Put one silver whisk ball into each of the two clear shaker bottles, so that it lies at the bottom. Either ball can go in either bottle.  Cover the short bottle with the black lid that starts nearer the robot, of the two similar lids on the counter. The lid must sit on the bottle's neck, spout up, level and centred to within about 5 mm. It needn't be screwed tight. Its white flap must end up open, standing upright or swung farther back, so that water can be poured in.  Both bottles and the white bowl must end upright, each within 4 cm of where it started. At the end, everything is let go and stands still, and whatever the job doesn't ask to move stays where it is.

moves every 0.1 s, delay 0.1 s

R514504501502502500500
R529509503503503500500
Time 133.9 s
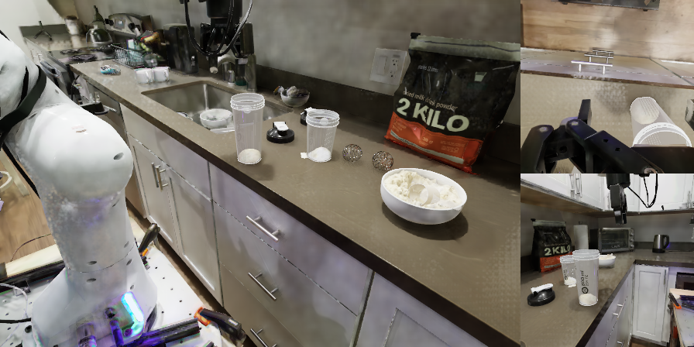C531 R481545429497599489429506570088e414469339

R542513504505505500500
R537512503504504500500
R539513503503503500500
R541513505504503499500
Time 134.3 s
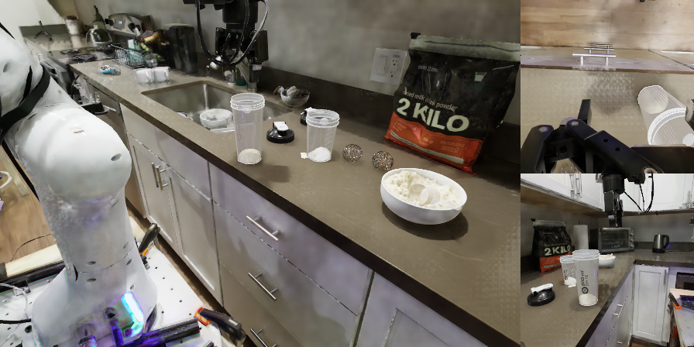C531 R491549430496600493433502574088e418468342

R547514506505504499500
R538509504504502499500
R540511504503503499500
R542512505504503499500
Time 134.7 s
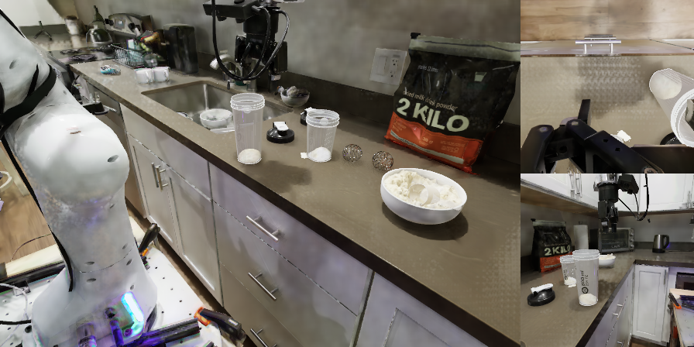C531 R500553431496600497436500577088e422467345

R547515505505504499500
R538512504504502499500
R538514504504502499500
R539516505505503499500
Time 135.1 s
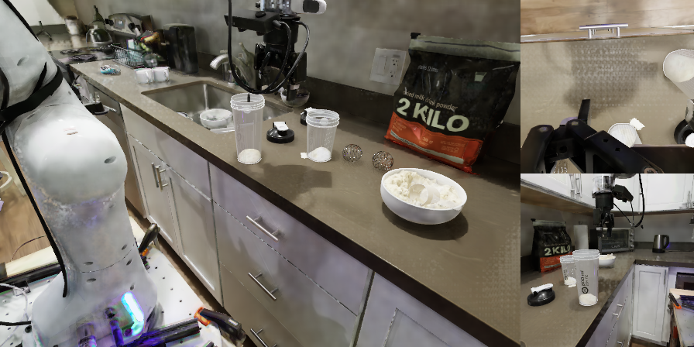C531 R510557431497600501439497579088e427466349

R544519504506504500500
R535514504505503500500
R536516504505503501500
R538518506506503500500
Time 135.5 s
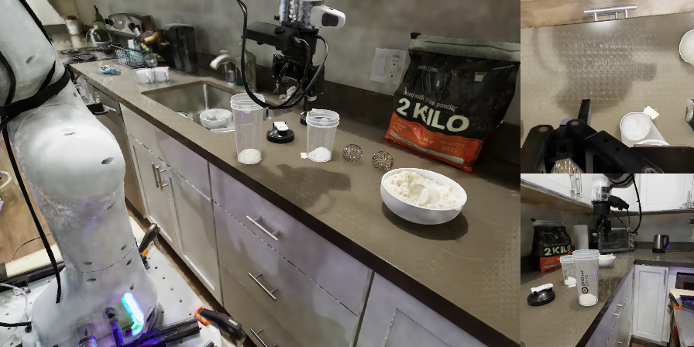C531 R521564431498600505443495582088e434466353

R542521505507504500500
R534516505506503500500
R536517504505503500500
R539516506506504500500
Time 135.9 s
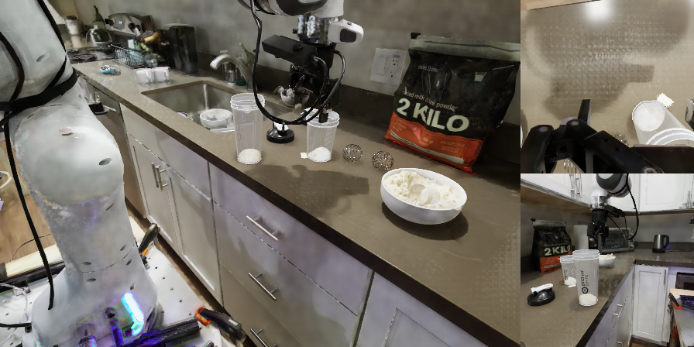C531 R530569431498600508446492584088e439466357

R545518506507504500500
R537514505506503500500
R540514505505503500500
R543513507506504500500
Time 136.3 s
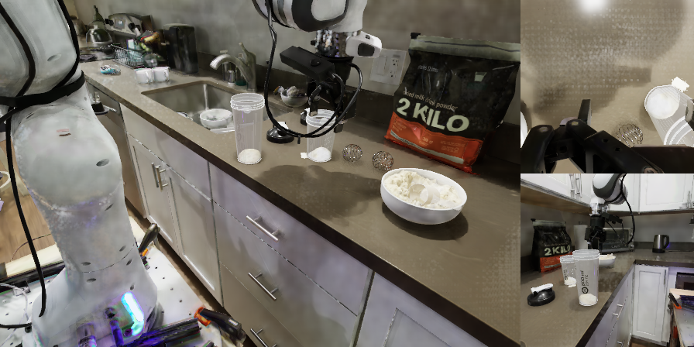C531 R541575431499599513450488586088e447468362

R548513509507504500500
R540510507506503500500
R543510508505503499500
R546510510506504499500
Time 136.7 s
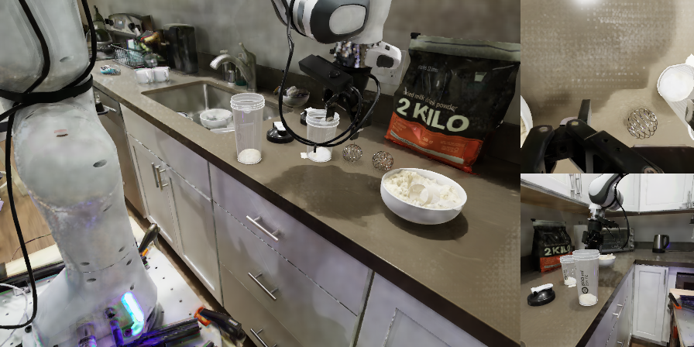C531 R551579431499598517455484588088e455470366

R551509511507504499500
R541507509505503499500
R544508509505503499500
R546508511506504499500
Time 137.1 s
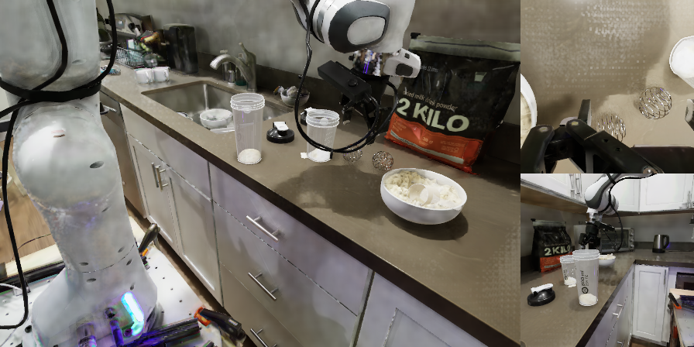C531 R560582433500598521458481589088e461473369

R549507512507504499500
R543506510506503499500
R539507510505502499500
R533507511504502499500
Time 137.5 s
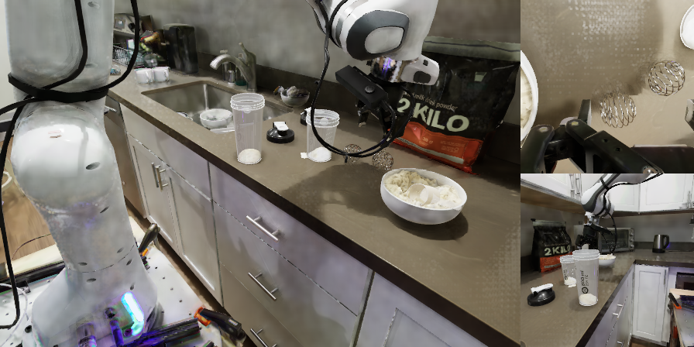C531 R572584435501597525462477590088e469478373

R529507511504502499500
R526506510504502499500
R523505509504501499500
R521503508504501499500
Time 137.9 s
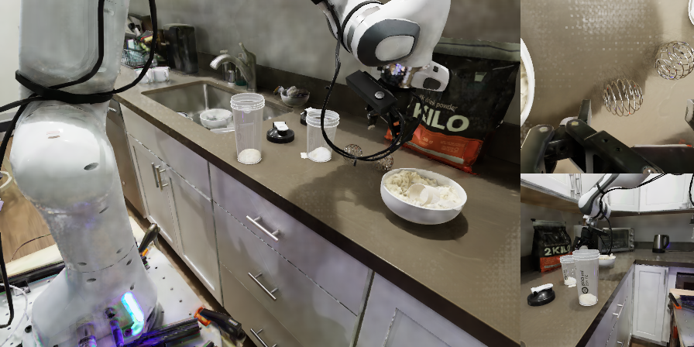C531 R577587437501596527464475590088e474481375

R519502507504501499500
R518501507504501499500
R517501507503500499500
R516501507503500499500
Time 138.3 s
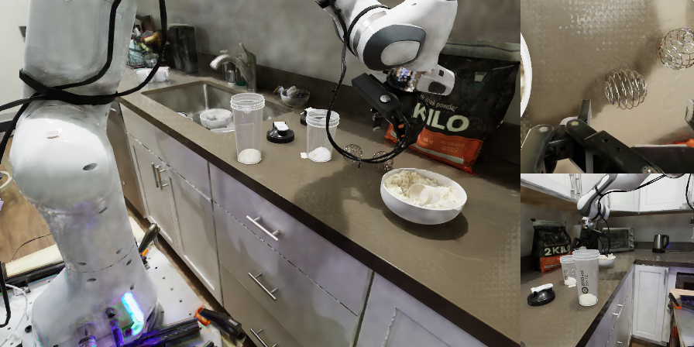C531 R581588438502596528466474590088e477483376

R512500506503500499500
R510499505503500499500
R508498504503500499500
R507497504503499499500
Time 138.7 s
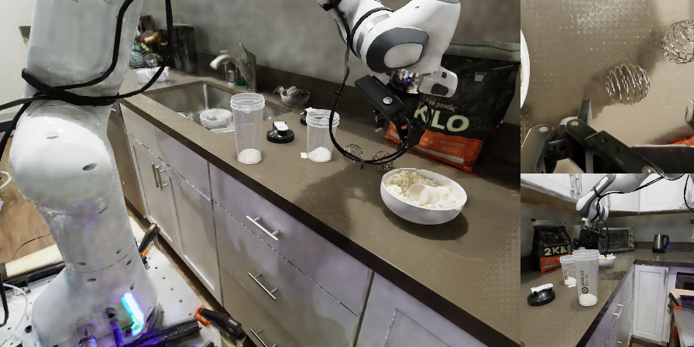C531 R583589439502596529466474590088e478484377

R506497504
R506497504
R505498503
R504499502
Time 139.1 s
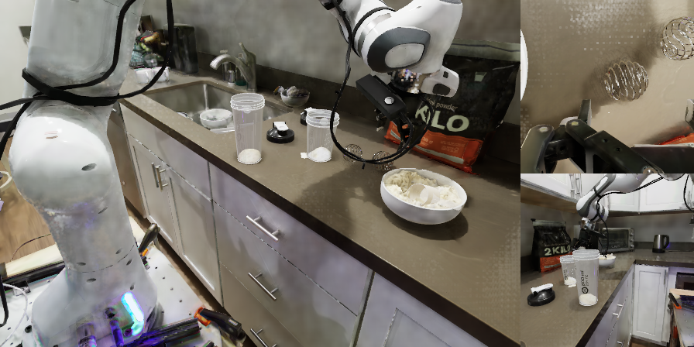C531 R584589439502595530466472590088e478485377

R502500502
hold
hold
hold
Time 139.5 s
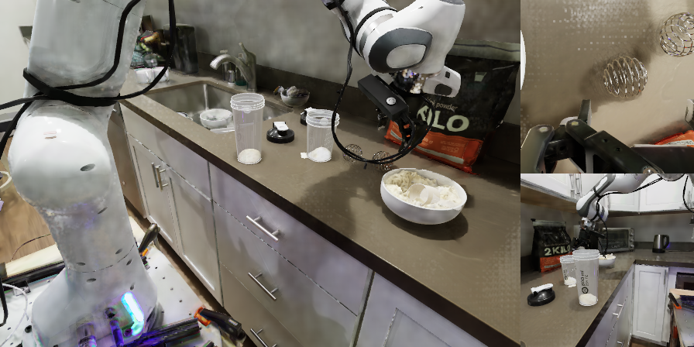C531 R584589440502595531465472589088e479485377

hold
hold
R500502500499508501478
R499504501499516502478
R498507501499522503481
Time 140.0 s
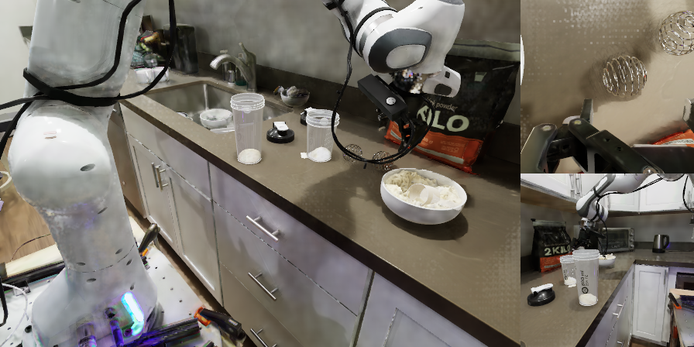C531 R585589440503595531468471590080e479485377

R496509501498525503492
R494510500498527504500
R494509499497527504500
R494509498497528504500
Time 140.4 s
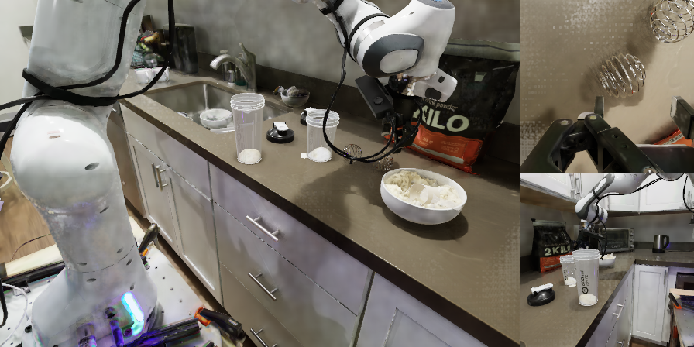C531 R585591441507595530490470595066e478485378

R494509497497528504500
R495509496497528503500
R495509495496527503500
R495509495496527503500
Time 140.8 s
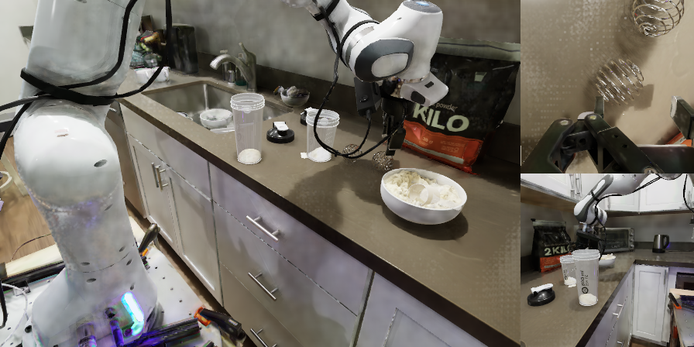C531 R584593443511595528516470594066e477485381

R495509495496527504500
R495509495496527504500
R495509495495527503500
R496509495495527503500
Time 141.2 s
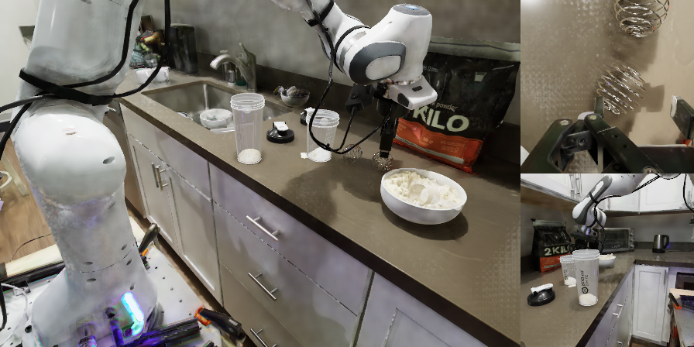C531 R584595443513596524541473587066e476486384

R495509495495527503500
R496508495496527503500
R497508494496528503500
R500512495496521502500
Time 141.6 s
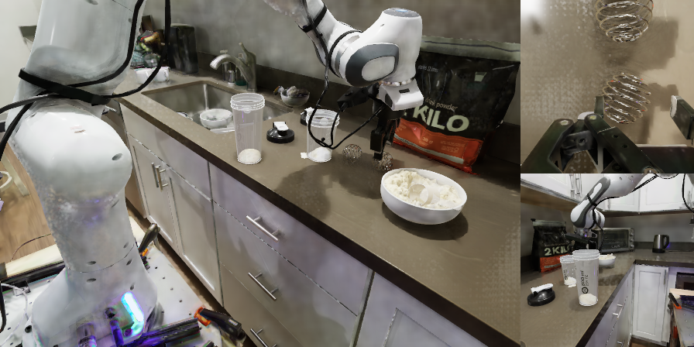C531 R583598444514597519563476574066e475487387

R501516495496514501500
R503517496496508500500
R504516496496506499500
R505513497497504499500
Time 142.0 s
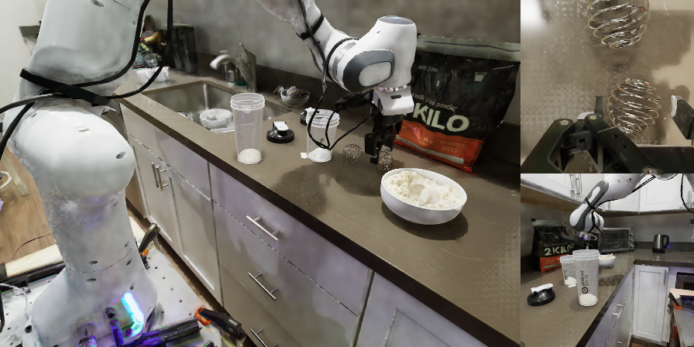C531 R583602444515598516572478566066e475489389

R504510498497504499500
R503508499498504500500
R503508500498504500500
R503507500498503500500
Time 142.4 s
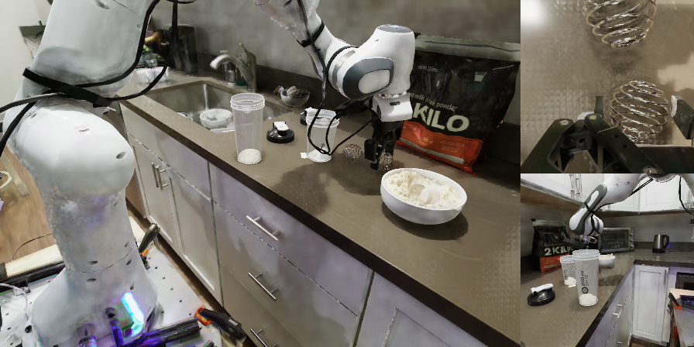C531 R583606444515598515573479565066e476490390

R502505500498503500500
R502503500499503499500
R501501500499503499500
R500499499
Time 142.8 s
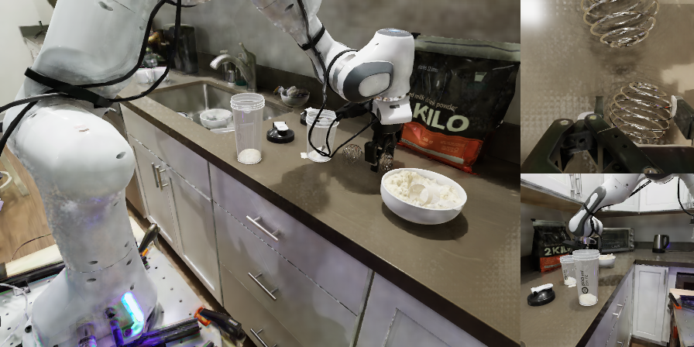C531 R584608444515598514574479564066e477492391

hold
hold
hold
hold
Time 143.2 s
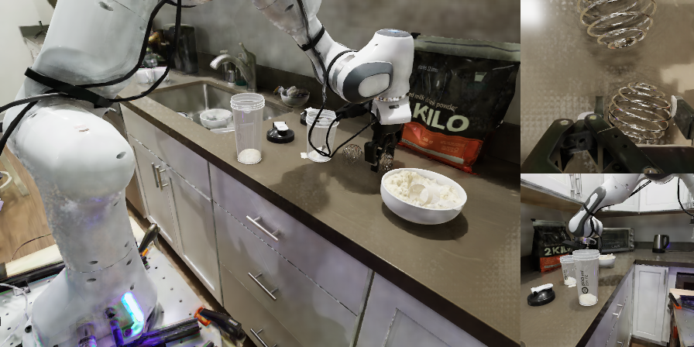C531 R584608444516598514575479563066e477492392

R500499498
R500499497
R500500497
R499500498
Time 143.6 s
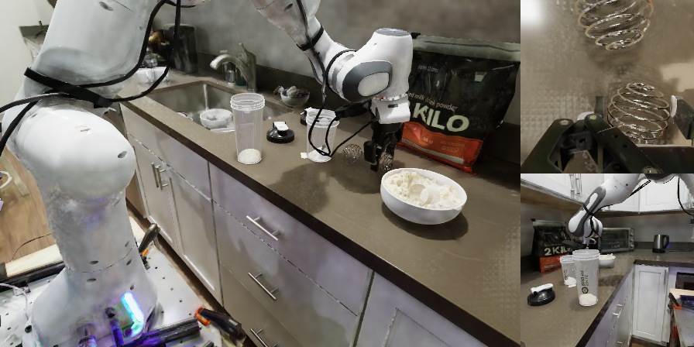C531 R584607444516598513575479562066e477492392

hold
hold
hold
R498500499500500501460
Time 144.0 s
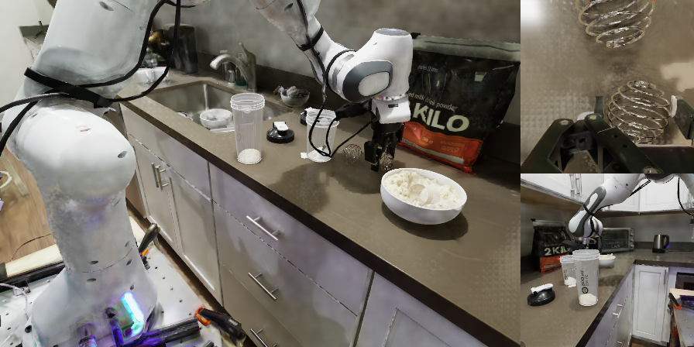C531 R584607444517598513575479563066e477492392

R499500499500500501460
R499500499500500501460
R499500499500500501460
R498500499500500501460
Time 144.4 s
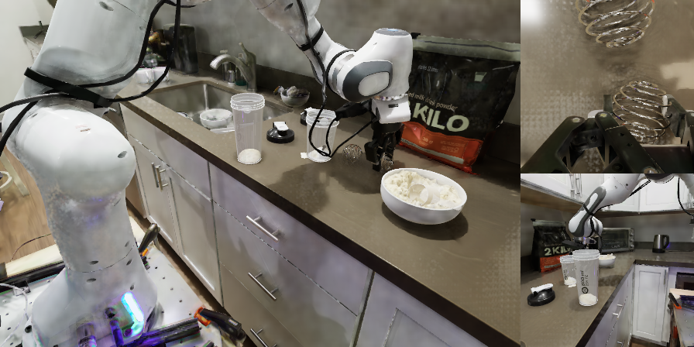C531 R584607444517598513575479563052e477492392

R498500500500500501460
R498500499
R498500499
R498500499
R499500500
R488481493499500502490
R478462486498500503490
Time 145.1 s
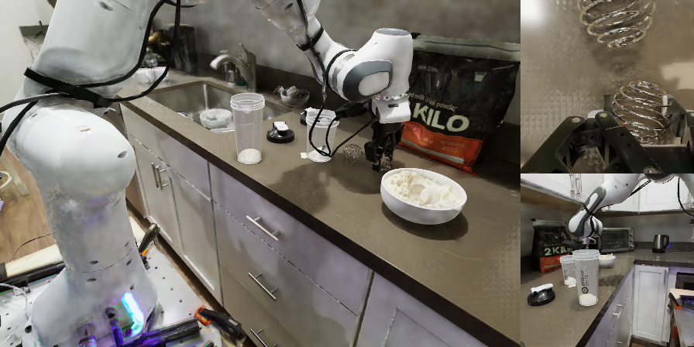C531 R584607443516598513575480563052e476491391

R465444487497500503490
R453432491497500504490
R447428502498499504490
R445429511498499505490
